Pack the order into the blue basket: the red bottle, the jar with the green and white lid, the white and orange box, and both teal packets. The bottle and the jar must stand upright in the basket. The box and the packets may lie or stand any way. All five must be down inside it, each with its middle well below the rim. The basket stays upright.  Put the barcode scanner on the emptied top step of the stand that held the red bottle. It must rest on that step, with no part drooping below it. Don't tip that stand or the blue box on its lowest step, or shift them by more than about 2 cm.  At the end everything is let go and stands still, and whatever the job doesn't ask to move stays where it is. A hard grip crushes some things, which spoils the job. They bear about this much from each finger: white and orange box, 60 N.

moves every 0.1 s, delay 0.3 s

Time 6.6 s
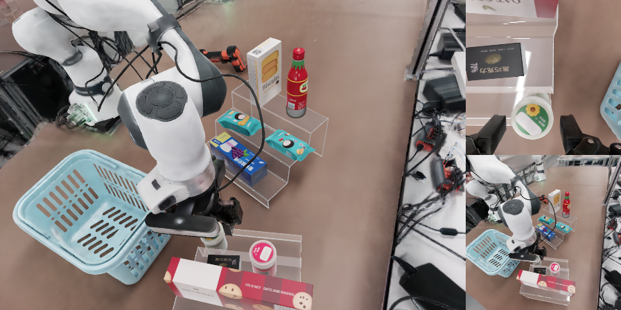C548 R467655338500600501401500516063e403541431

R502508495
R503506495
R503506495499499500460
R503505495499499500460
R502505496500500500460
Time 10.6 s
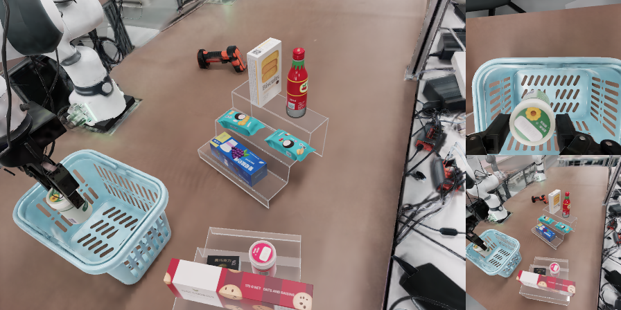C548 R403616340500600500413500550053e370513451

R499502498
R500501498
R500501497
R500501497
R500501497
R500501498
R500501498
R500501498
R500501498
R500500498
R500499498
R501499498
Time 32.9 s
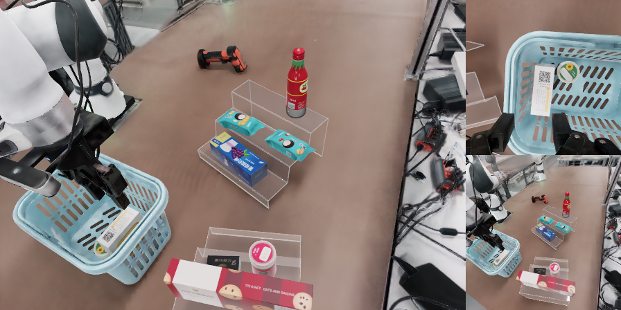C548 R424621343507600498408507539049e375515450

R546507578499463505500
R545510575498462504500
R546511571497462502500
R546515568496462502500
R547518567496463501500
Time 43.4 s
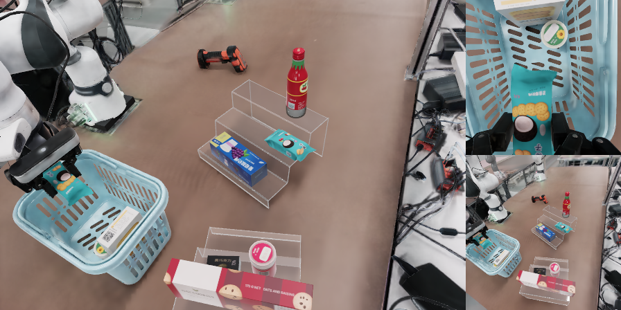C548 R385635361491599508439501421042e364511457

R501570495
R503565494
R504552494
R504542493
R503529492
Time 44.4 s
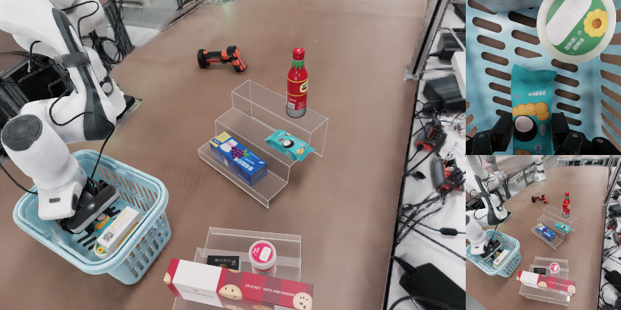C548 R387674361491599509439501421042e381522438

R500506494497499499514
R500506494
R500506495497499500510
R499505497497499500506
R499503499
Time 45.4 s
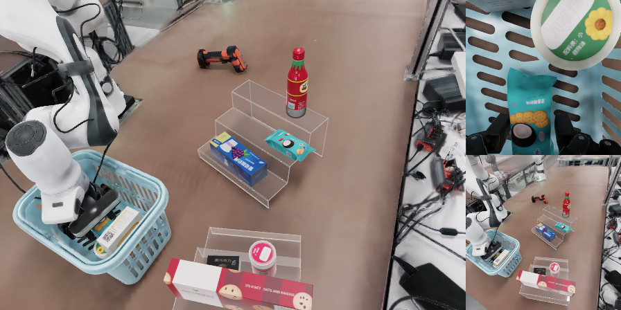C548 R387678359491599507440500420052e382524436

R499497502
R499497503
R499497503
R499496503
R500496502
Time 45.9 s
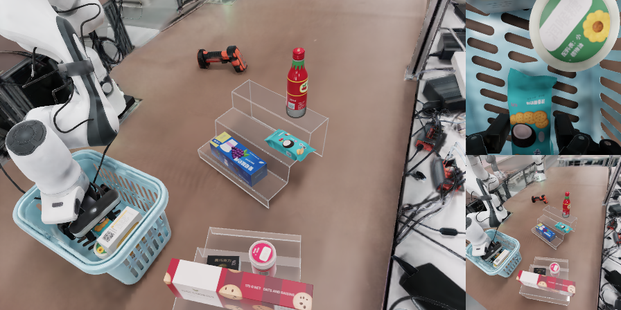C548 R387678359491599506440500420052e382524436

R500497501
R500498501
hold
hold
hold
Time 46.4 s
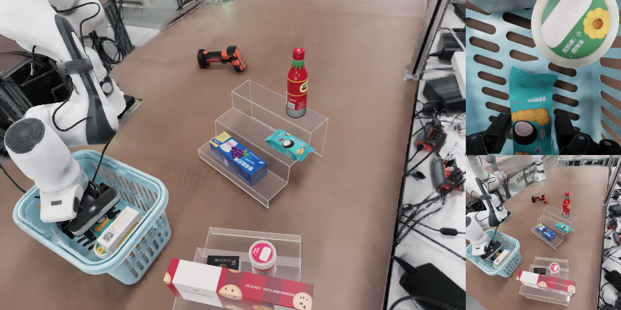C548 R387677359492599506440500420052e381523436

hold
R500494500
R500487500
R500468500
R500450502
R500428503
R501412504
R501403504
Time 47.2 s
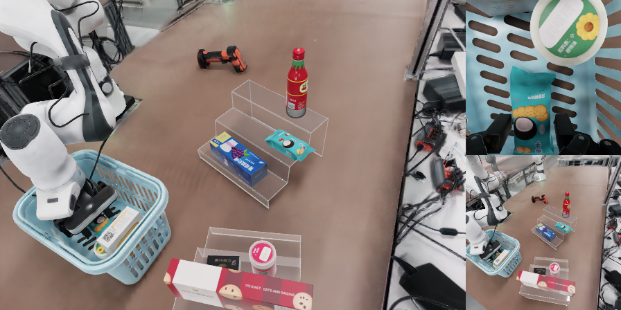C548 R387673359492600506440500420052e379522439

R500400504
R503401504
R506404504501503502500
R530424507502504502511
R551444510502504502511
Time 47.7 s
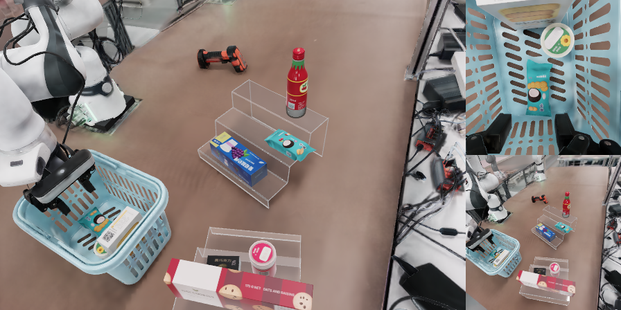C548 R387638359494600506442501419052e367512455

R572469512502505502509
R586488514503505502500
R591499515504506502500
R591504512505506502500
R591507509505506502500
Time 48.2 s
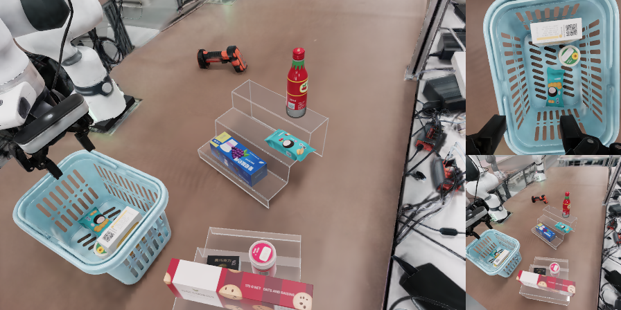C548 R405616365497600507440504420063e362509463

R591508508505506501500
R592509508504506501500
R592511508504507501500
R593513509504507501500
R594515509505506501500
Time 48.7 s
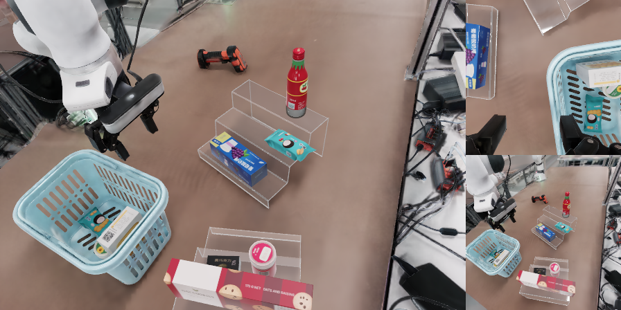C548 R436616372500599511438509422063e372511460

R595517510505506501500
R595519510505506501500
R596522510505506501500
R596525510504506501500
R596527511504506501500
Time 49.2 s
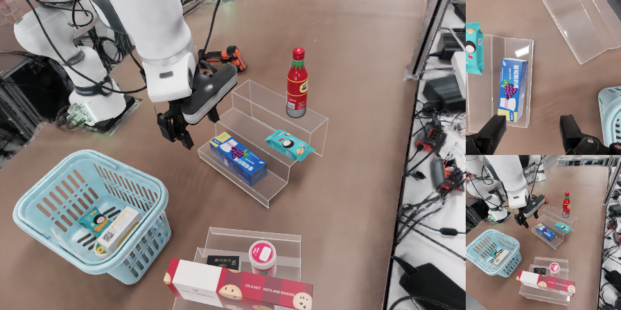C548 R473618379505599515434515426063e389519453

R597529511504505501500
R592530511505505501500
R587531510504505501500
R568538506504505502500
R550544503503504502500
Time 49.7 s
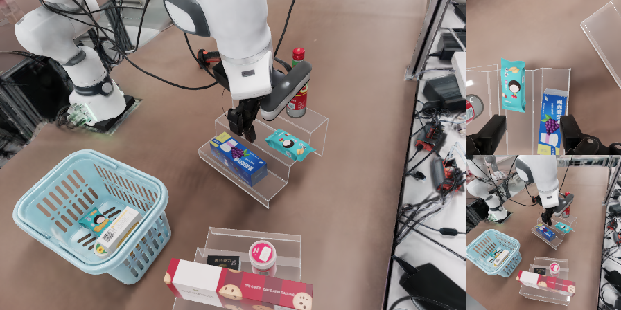C548 R503623385509598518432519429063e405531447

R531542501502503502500
R518536500502503502500
R511524501502503502500
R509515502502503502500
R507510502501503501500
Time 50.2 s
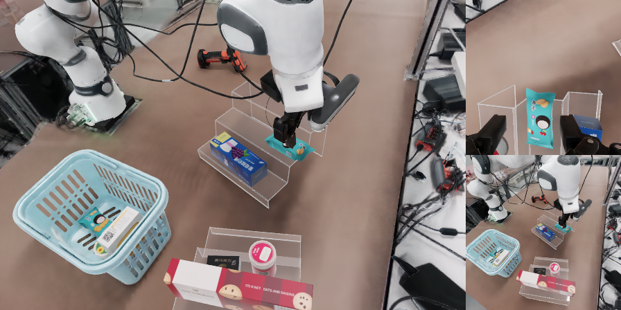C548 R522634387510598520431521431063e418547442

R505509503502503502500
R504510504502503502500
R503511504502503502500
R503511504502502502500
R502509503
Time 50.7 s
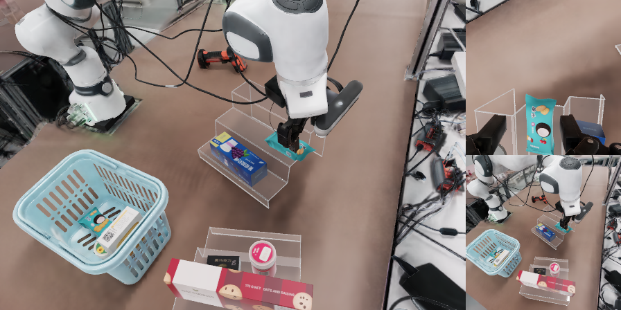C548 R524636386510598520430521431063e419551441

R502505502
hold
R500498500
R499497500
R499497500
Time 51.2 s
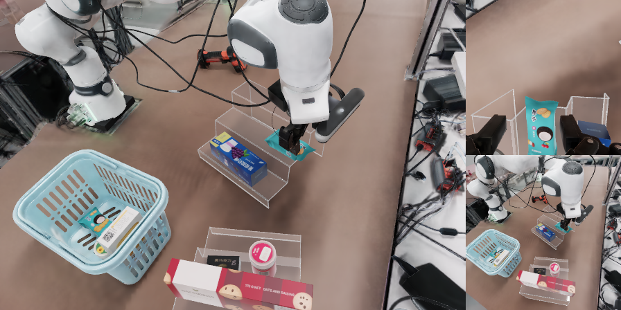C548 R524640387508597521429521433063e420554440

hold
hold
hold
hold
hold
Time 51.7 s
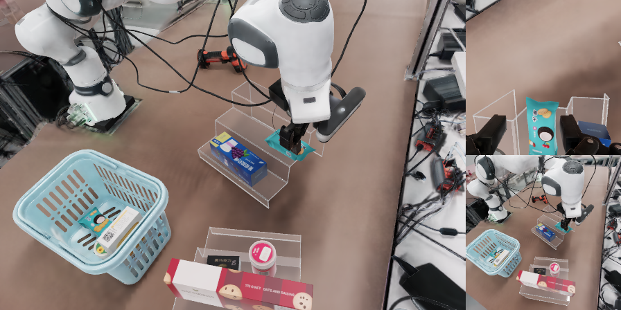C548 R525639387508597521429521433063e421554440

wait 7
R498506500
R498512500
R498522499
R500530498
R502534497
R504537496
R506531498498499497500
R508525501498499497500
R508515503498499497500
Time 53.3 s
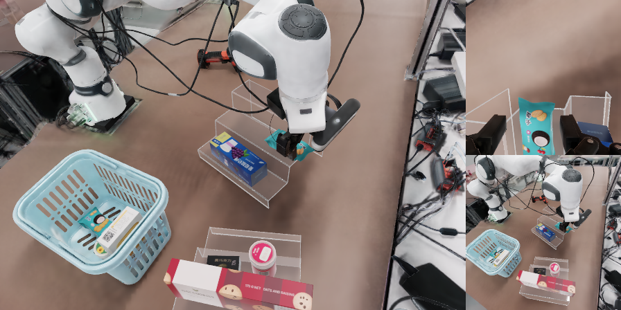C548 R523647388506597522428520434063e421555440

R508508504498499498500
R507504503
R506503502
R505503501
R504503500
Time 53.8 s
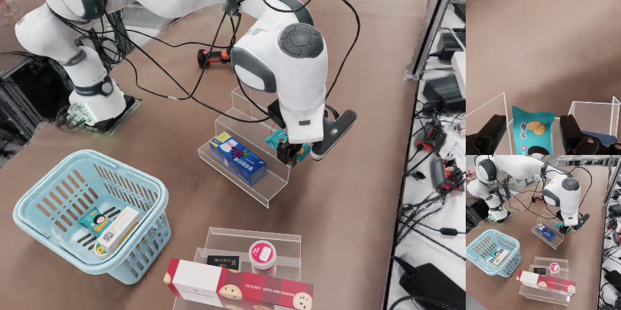C548 R523653389507597522428521434063e421556440

R504503500
R503503499
R502502498
R501500497
R500500497
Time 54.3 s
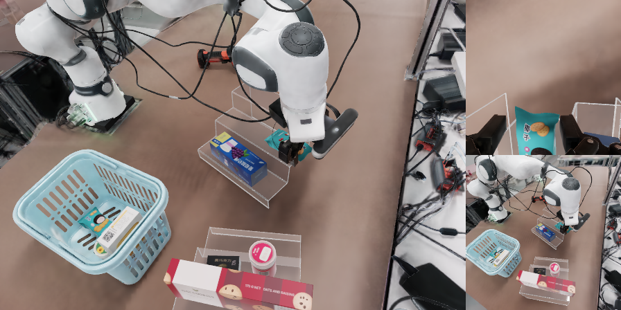C548 R524653390508597522428521434063e422556440

R500499497
hold
hold
hold
hold
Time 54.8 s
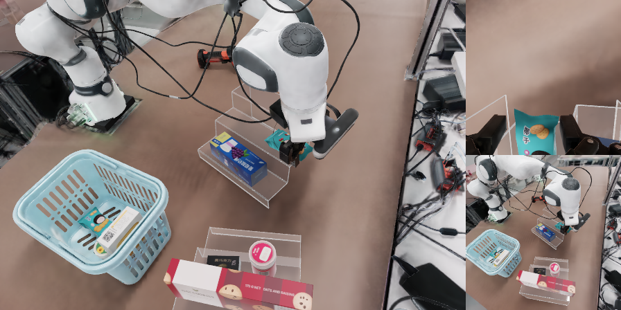C548 R525654390508597521428521433063e422556441

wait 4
R500503500
R500506500
R500509500
R500512500
R501512500
R501510500
R501508500
R501507500
R501506500500500499460
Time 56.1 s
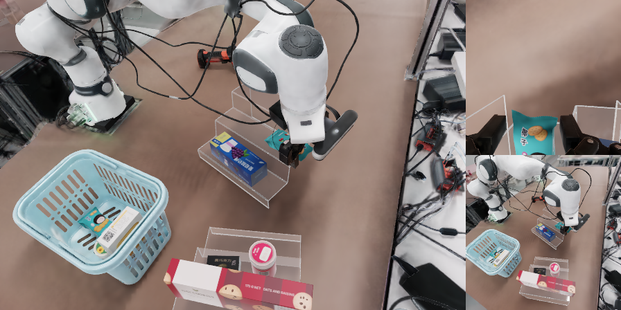C548 R524655390508597521428520433063e422556441

R501506500500500499460
R501505500500500500460
R501503500501500500460
R501503500501500500460
R501503500501500500460
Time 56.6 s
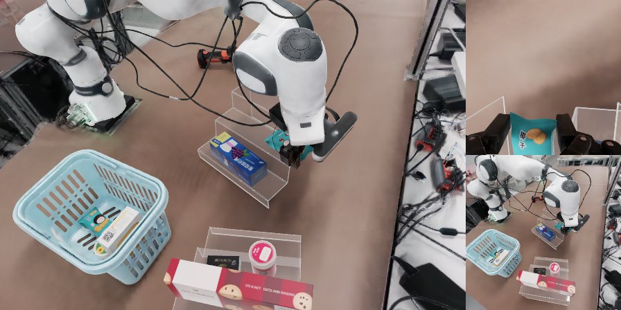C548 R525656390509597521429521433054e422556441

R500496500501500500460
R500490500
R497471498
R495453497
R479434492500499501490
R462421488
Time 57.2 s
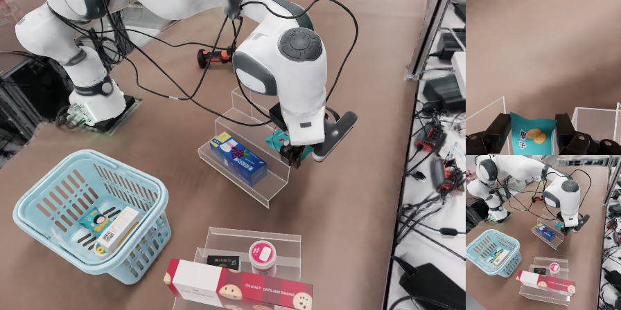C548 R525656390509597521429521433052e422555441

R436431484499498503490
R415447482498497505490
R400463484498496506490
R395473487498496506490
R395475490498496506490
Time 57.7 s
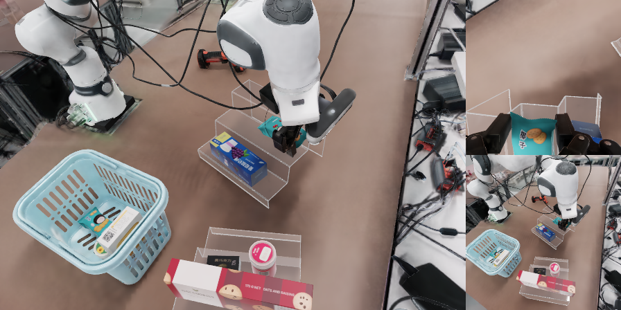C548 R516635382510598519430520432052e415545442

R397475490497496505490
R400474490496496504490
R402474490496496503490
R403474489495495502490
R404475488495495502490
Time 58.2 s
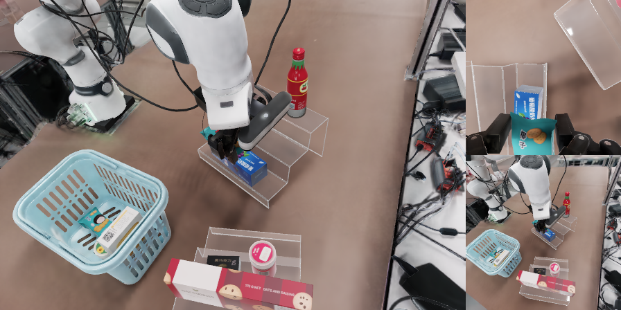C548 R481628373502598518431514429052e399528445

R405477488495495502490
R406479487495496502490
R407485486495496502490
R407490485495496503490
R408494484495495503490
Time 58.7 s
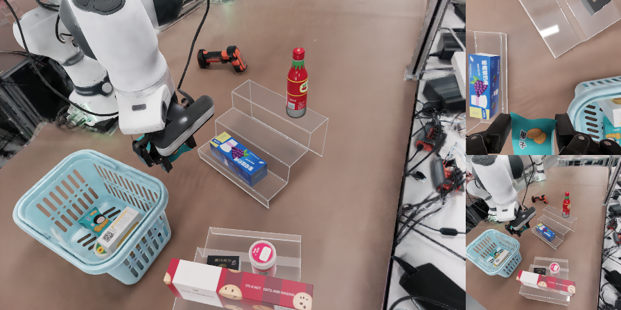C548 R450622366499599515434510426052e385518450

R409497484494495503490
R415498484494495502490
R421498486495496502490
R440505490495496502490
R457512493496497501490
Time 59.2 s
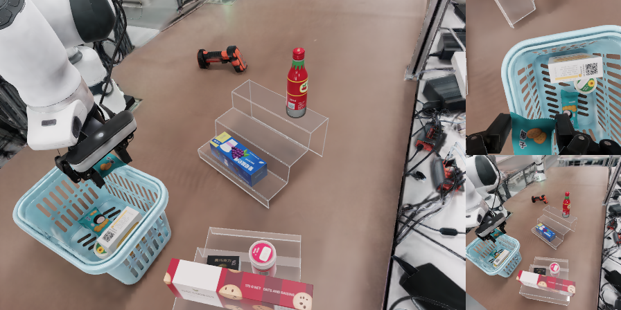C548 R416622357495599511437505423052e373513453

R477514497496497501490
R489512500497498501490
R495505499497498501490
R496499497498499502490
R497495496498499502490
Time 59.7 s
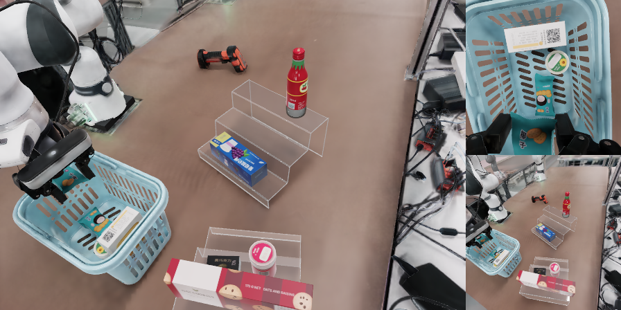C548 R397628354494600508439503421052e368512454

R497494495498499502490
R497493495498499502490
R497493495498499502490
R498494496
R499494497
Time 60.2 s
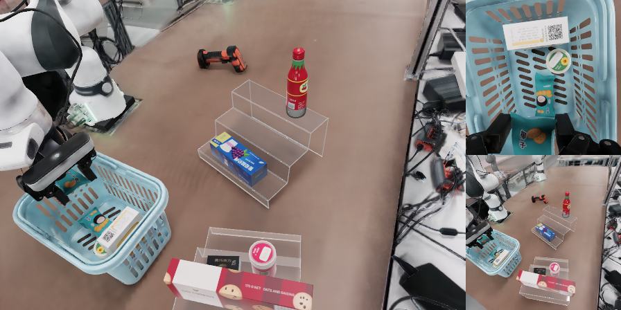C548 R396630355494600508439503421052e368512454

R499495498
R499496499
R499497501
R499498502
R499499502
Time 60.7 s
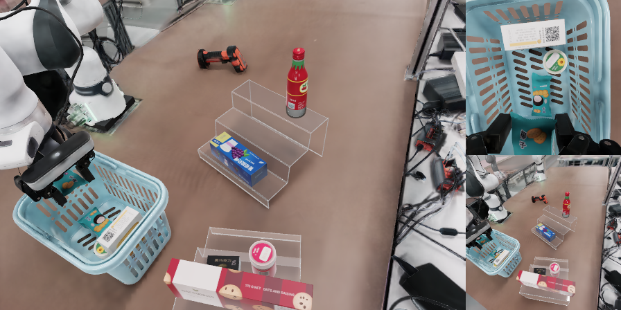C548 R396629353492600506440500420052e368512454

R499500502
R499501503
R500501503
R500501503
R500501503
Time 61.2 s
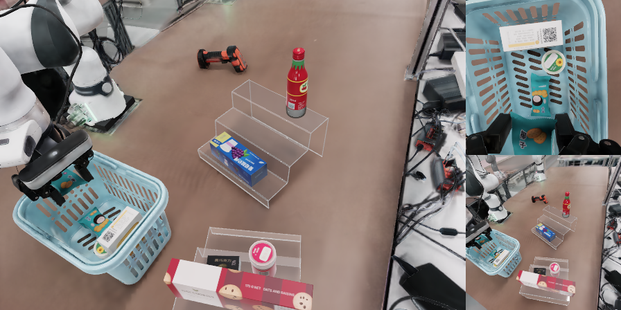C548 R396628353493600506440500420052e368512455

R499501503
R499501502
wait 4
R500505500
R500511500
R501529499
R501545496
R503562493
R504573491
R505576490
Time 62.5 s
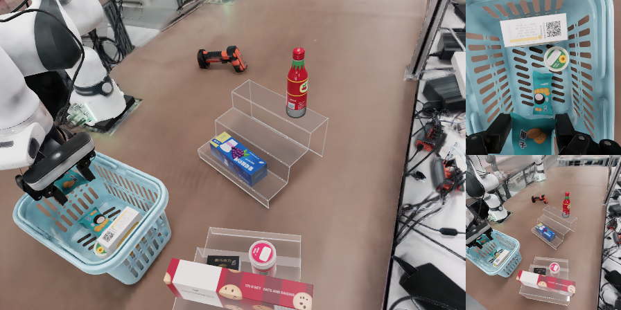C548 R395631355492599507440501420052e369512454

R505574489499498498490
R506562487
R507551486
R506537487
R506528487
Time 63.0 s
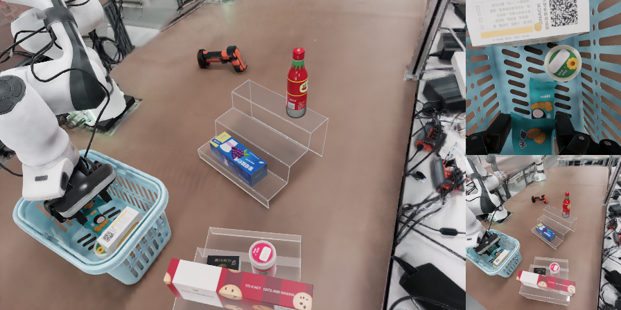C548 R396657355492599507439500421052e376517445

R505521487
R504518487
R503514487
R503511487
R503509487498499498514
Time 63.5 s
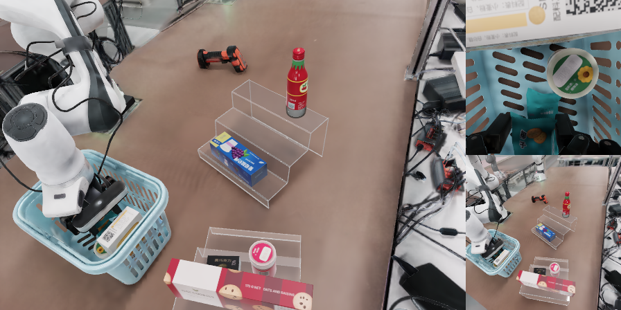C548 R397666355492599507440501420052e380521439

R503508488
R503507489499499498512
R502507491499499499508
R501507492
R501506495
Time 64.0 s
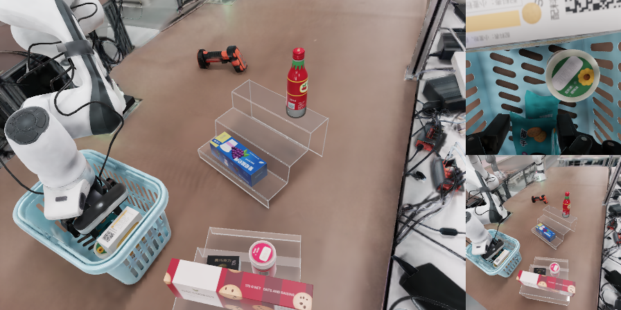C548 R397667355492599507440500420059e381522438

R501504496
R501503497
R501502497
R501502497
R501502497
